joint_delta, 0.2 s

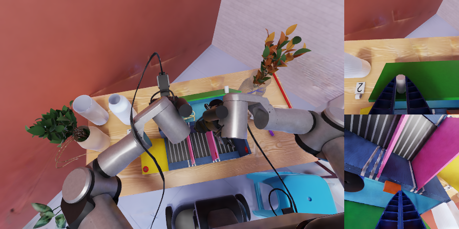R joints -67 -31 54 -102 -52 88 136, 415 9 201, 27 15 -95, -47 88 1, 0. L joints -62 50 -48 -108 40 84 29, 521 139 264, 62 -2 -79, -2 -100 0, 16. Camera 199 138 895, 37 -2 -93, -19 -98 -5

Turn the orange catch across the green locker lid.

R501500499500501501498500 L531508484451453499464494
